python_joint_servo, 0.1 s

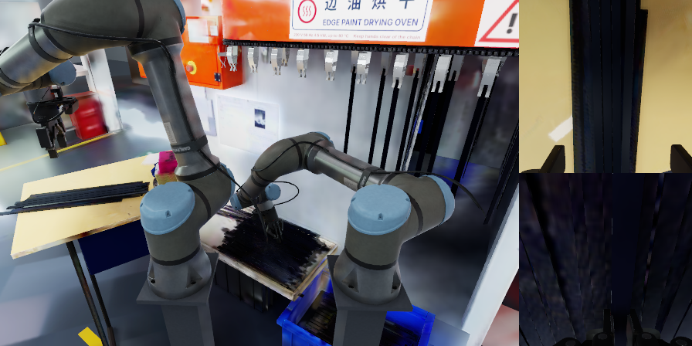R joints -58 -182 -46 -66 80 -22, 658 -24 -429, -24 -35 -90, 83 -56 0, 14. L joints -23 -104 -96 -69 90 140, 345 701 181, 0 -1 -100, -96 -29 1, 88. Camera -552 -14 577, 88 6 -46, 5 -100 -2
right.servo_j([-1.012, -3.182, -0.809, -1.155, 1.403, -0.378])
right.gripper.move(0.014)
left.servo_j([-0.395, -1.813, -1.677, -1.201, 1.576, 2.450])
left.gripper.move(0.088)

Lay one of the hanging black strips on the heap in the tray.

right.servo_j([-1.012, -3.182, -0.809, -1.157, 1.404, -0.378])
right.gripper.move(0.003)
